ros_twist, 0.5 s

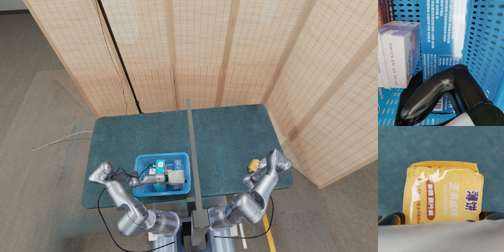R 296 -466 76, 17 20 -96, 75 -67 0, 69, tips -23 85 127, -34 142 136, -35 78 86, -47 79 69, -62 78 62. L 267 70 56, -14 0 -99, -1 -100 0, 41, tips 21 93 117, 39 129 134, 37 79 83, 48 81 66, 63 81 57. Camera -137 18 1277, 56 -3 -83, -7 -100 -1

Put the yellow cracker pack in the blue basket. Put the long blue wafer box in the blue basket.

right_twist: {linear: {x: 0.033, y: 0.119, z: 0.024}, angular: {x: 0.13, y: 0.04, z: 0.61}}
right_gripper: {position: 0.050}
right_thumb: {thumb_x: 0.000, thumb_y: 0.000, thumb_z: 0.000}
right_index: {index_x: 0.000, index_y: 0.000, index_z: 0.000}
right_middle: {middle_x: 0.000, middle_y: 0.000, middle_z: 0.000}
right_ring: {ring_x: 0.000, ring_y: 0.000, ring_z: 0.000}
right_little: {little_x: 0.000, little_y: 0.000, little_z: 0.000}
left_twist: {linear: {x: 0.002, y: -0.001, z: 0.006}, angular: {x: 0.00, y: 0.00, z: 0.00}}
left_gripper: {position: 0.057}
left_thumb: {thumb_x: 0.001, thumb_y: -0.002, thumb_z: 0.002}
left_index: {index_x: 0.000, index_y: 0.009, index_z: 0.001}
left_middle: {middle_x: 0.000, middle_y: 0.000, middle_z: 0.000}
left_ring: {ring_x: 0.000, ring_y: 0.000, ring_z: 0.000}
left_little: {little_x: 0.000, little_y: 0.000, little_z: 0.000}
